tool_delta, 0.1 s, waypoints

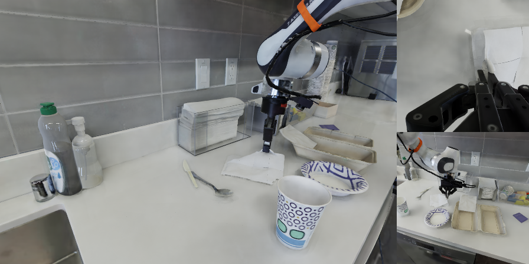R 228 292 610, -7 98 -16, -40 -18 -90, 8. Camera 340, 0 36 93, 100 -1 0

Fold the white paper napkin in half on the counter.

R507493511514500502492
